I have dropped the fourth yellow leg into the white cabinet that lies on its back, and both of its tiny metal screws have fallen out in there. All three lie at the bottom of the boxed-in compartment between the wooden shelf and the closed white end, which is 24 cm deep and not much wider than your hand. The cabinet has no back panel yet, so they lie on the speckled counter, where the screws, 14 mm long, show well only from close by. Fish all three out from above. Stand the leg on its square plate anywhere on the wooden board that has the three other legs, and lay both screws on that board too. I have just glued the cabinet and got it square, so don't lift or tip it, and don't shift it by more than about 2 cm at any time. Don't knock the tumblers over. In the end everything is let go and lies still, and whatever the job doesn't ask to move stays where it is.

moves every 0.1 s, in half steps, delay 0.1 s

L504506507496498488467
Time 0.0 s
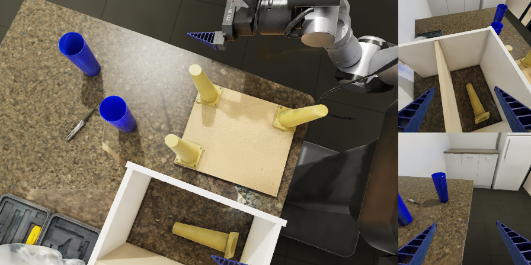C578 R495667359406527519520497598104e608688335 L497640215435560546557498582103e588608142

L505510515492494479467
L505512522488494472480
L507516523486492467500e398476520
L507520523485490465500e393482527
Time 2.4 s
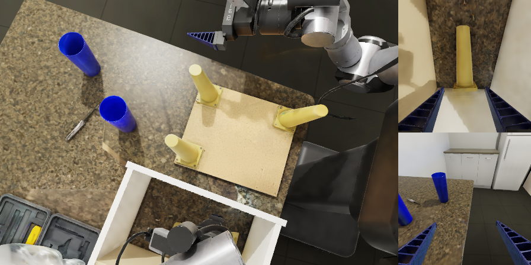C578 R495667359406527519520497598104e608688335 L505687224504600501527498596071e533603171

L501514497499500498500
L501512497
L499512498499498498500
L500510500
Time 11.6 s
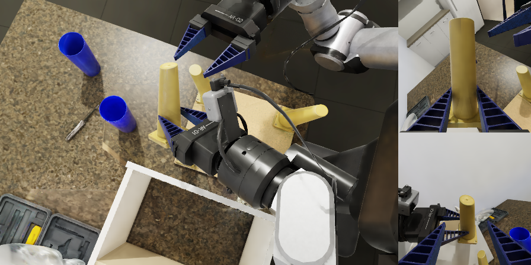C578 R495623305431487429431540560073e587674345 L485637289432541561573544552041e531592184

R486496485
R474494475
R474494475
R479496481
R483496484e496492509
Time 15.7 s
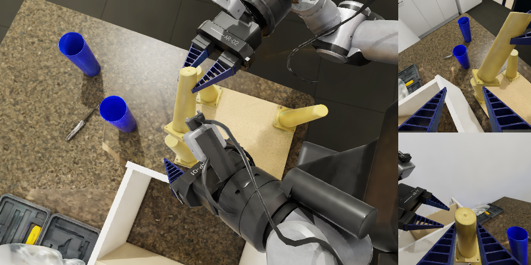C578 R495631299432499427429523566033e590673350 L490636269444566550575515564062e540590172

R546544506527496504490 L485500452498480470500
R546546506527496504490 L485502454499480471500
R547548505525496505490 L484504454499478471500
R549550504525494505490 L485510452496478470500
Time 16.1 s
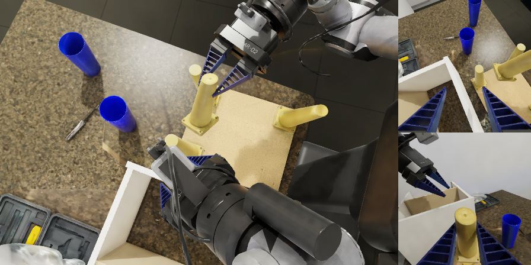C578 R505640300434511425426508567033e598674354 L488637259453578541566501575062e540590172

R550552502525494505490 L484514450495478471500
R552552501524494503490 L483516453495478473500
R552554501523492502490 L484518454495478473500
R534534501514494502490 L490512471496486484500
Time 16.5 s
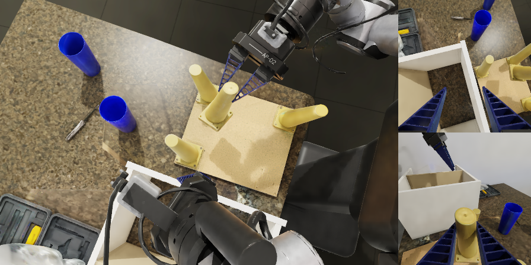C578 R515651300438522425422493562033e606676356 L485640249464588531553492585062e538590174

R533536499513496503490 L489514474495486485500
R542550499518494504490 L489522465494480479500
R533540499513494503490 L488518472496484484500
R531540500512496501490 L491520478495484485500
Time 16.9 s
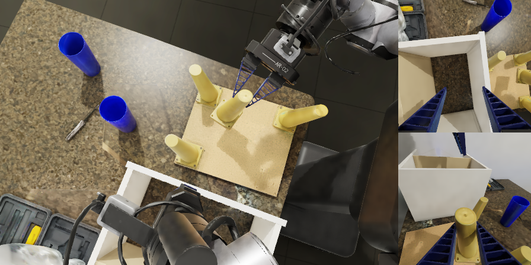C578 R522659299440528425420485558033e614678356 L483643244471593524542489590062e536591177

R539550498514494502490 L494528474492480479500
R530542498512496501490 L494524479492484484500
R523538497507496501490 L495524485494486488500
R521540498507496501490 L496526488494486488500
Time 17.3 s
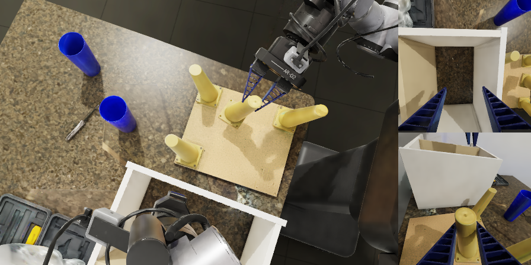C578 R528667299442533425418479554033e620680355 L482648240480597516530491595062e533591181

R521540496506498499490 L496528488494486488500
R516532496 L498520492495488489500
R510526497502498499490 L499520494495488491500
R505522497 L498520496495490491500
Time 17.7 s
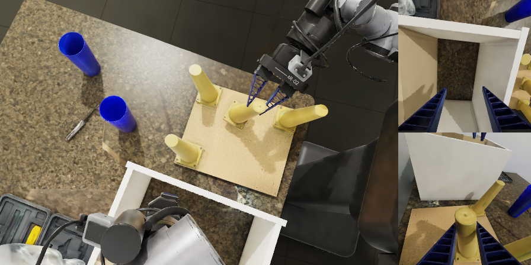C578 R531673299444535425417477551033e625681353 L481653238486598510520493598062e531592184

R504520498 L500520496495492494500
R502516499 L500516496496492496500
R500514500 L500514496497494495500
R502514499 L498512496497494495500
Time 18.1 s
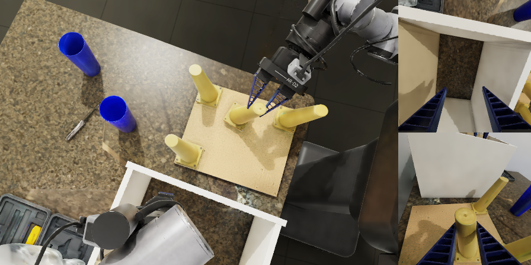C578 R531676299444535425417477551033e627682352 L481656237489599506515495599062e530593187

R502514499502500499490 L499512498497494495500
R502514499 L501512497497496495500
R502508499 L501510497
R502504499 L502504499
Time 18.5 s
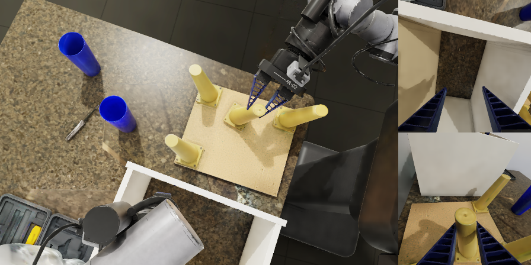C578 R532678299444536425417477551033e628682351 L481658237492600504512497599062e529593189

hold
hold
hold
R500502500500500500532 L500502500504452498463
R500502500500500500532 L500502500507404496463
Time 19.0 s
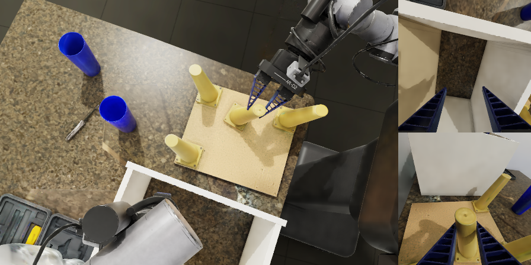C578 R532678299444536425417477551037e628682351 L481658237492600504496496600050e529593189

R500502500500500500526 L499498498509394495476
R500502500500500500507 L499498498509394495494
R507496510 L499498498509394495500
R514492520 L500498500509396495500
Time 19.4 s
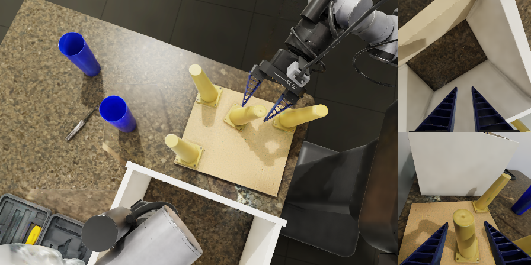C578 R532678299444536425417477551064e629682351 L481658237493600504424492564026e530592187

R522484534 L499498498510396497500
R527476540 L499500498508394498500
R526464547 L502500499507398496500
R523456551 L503498501509404495500
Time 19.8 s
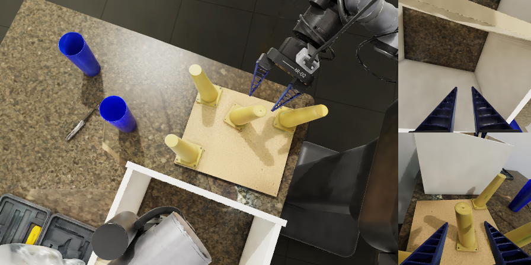C578 R537673306444536425417477551064e632679354 L481658237492600503401493488026e532590185

R514470536 L499498498505440497500
R510468533 L499500498505440497500
R516454541 L500500500507410496500
R508464534 L501498502504440498500
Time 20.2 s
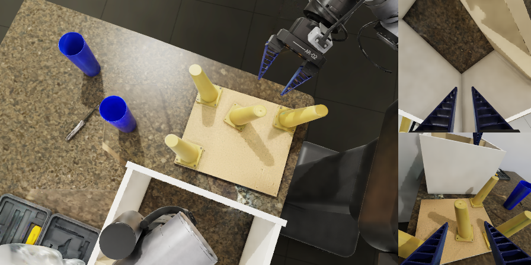C578 R541665314444536425417477551064e632676359 L481658237493600504426497433026e533588185

R506472526e486496507 L500498500506436499500
R511468526e484494508 L501500502508404498500
R504474521 L499530498504442496500
R500492509 L495558498500492496500
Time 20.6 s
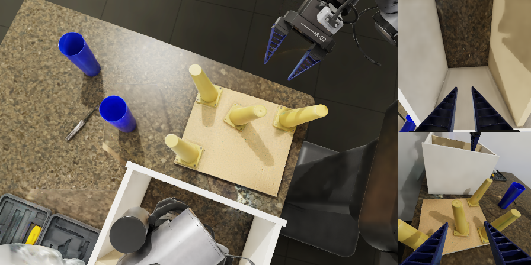C578 R542660319444536425417477551064e631674361 L480660237492600505465502406026e533588185

L498552492
L497550495498500496500
L495562498
L496568493497500495500
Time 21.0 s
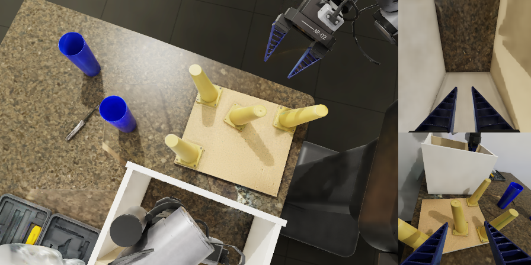C578 R542660319444536425417477551064e630673362 L479672236494600504465502406026e531591186

L498568496497500495500
L496570497498500496500
L498566496
L499566498497500495500
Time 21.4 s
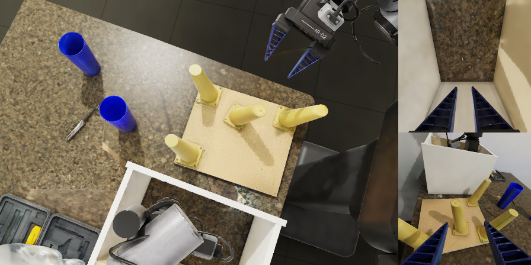C578 R542660319444536425417477551064e630673362 L479686236497600503465502406026e527595189

L501568502
Re493506495 L501562502
Re493506495 L500538500497500499500
L503530501
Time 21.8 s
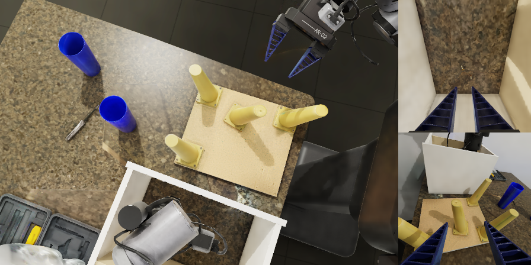C578 R542660319444536425417477551064e630674361 L479697237500600501465501406026e524600191

L499532503
L500532500
L501526502
L498520501
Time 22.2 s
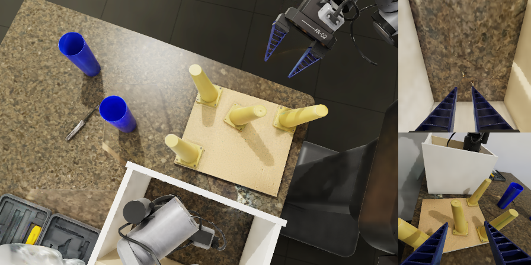C578 R542660319444536425417477551064e630674361 L479703237500600501465501406026e523602193

L500516500
L500514500
L500512500
L500512500497500499500
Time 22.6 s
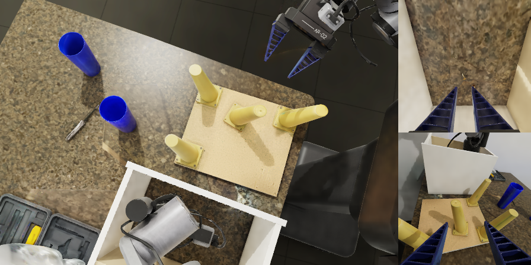C578 R542660319444536425417477551064e629674361 L480706238500600501465501406026e522603194

L500512500
L500512500
L499508498
hold
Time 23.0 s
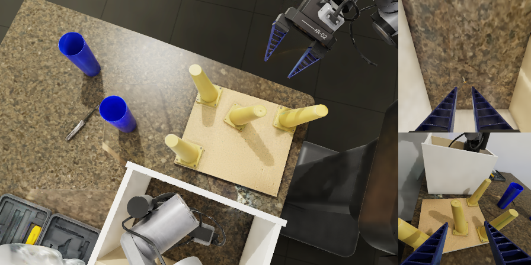C578 R542660319444536425417477551064e629674361 L480708238500600500465500406026e522604195

hold
hold
L497506499
L497512499
L500512500
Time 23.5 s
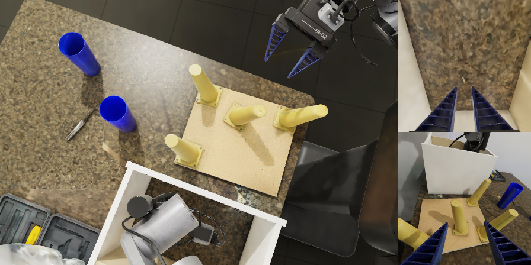C578 R542660319444536425417477551064e629674361 L479709238500600500466500406026e522605195

L502512499
L500512500
L501512497
L499508498
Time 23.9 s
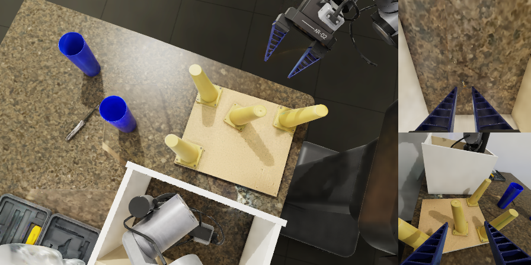C578 R542660319444536425417477551064e629674361 L479711238500600500465500406026e521606196

hold
hold
hold
hold
L500500500500502500473
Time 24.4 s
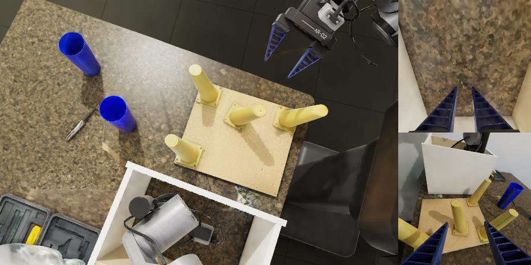C578 R542660319444536425417477551064e629674361 L479712238500600500466500406026e521606196

L500500500500502500473
L500500500500500500487
hold
hold
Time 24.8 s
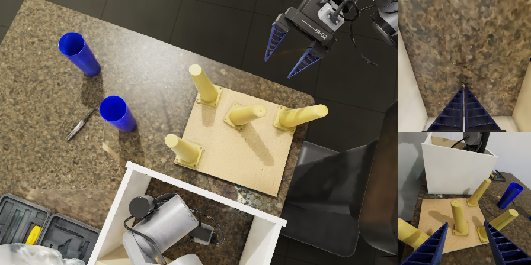C578 R542660319444536425417477551064e629674361 L479712237500600500465500406005e522605195

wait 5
L502468499502500499506
L501436497
L502404499506504504500
L507392496509506504500
L510388497511506504500
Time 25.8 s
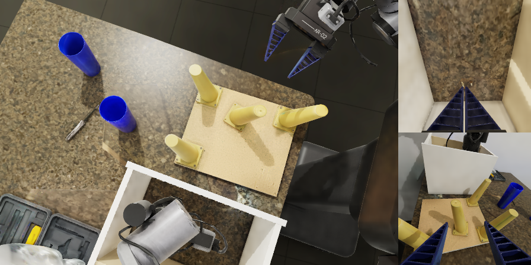C578 R542660319444536425417477551064e629674361 L480695235499600503463502407005e525599190

L514388502510508502500
L517388507506508504500
L520390512505508506500
L526392520505510506500
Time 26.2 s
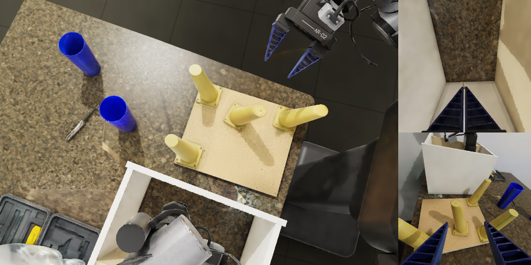C578 R542660319444536425417477551064e629674361 L484672236497600507458505409005e532592183

L530394523505512506500
L538400535502514508500
L544406543500514509500
L548432550498514505500
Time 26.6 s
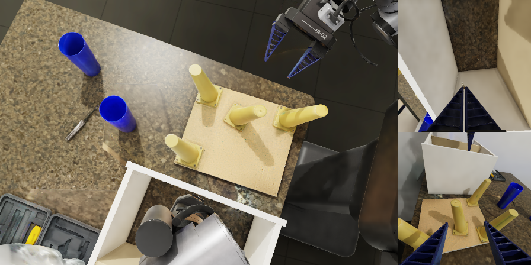C578 R542660319444536425417477551064e629674361 L491652242493599509450504413005e537585182

L545454549498512505500
L546464546497512504500
L528478529499508503500
L530498532496506502500
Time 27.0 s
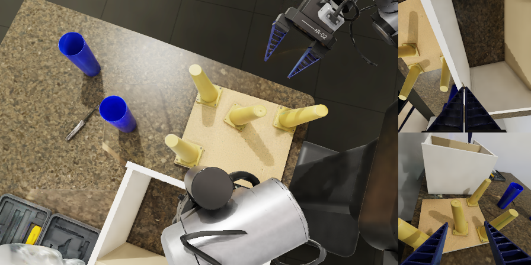C578 R542660319444536425417477551064e629674361 L499644251491599508444501417005e538581187

L542510544496508502500
L552512554495514503500
L531506531496508502500
L527520527497508499500
